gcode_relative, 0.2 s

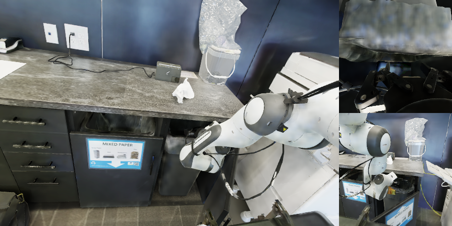R 762 -43 -172, 87 -6 -49, 4 100 -4, 88. Camera 17 363 433, 81 -25 -53, -18 -97 19

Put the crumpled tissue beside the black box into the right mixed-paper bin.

G91 G1 X-24.6 Y7.3 Z12.9 A-0.5 B1.1 C3.3 S88.2
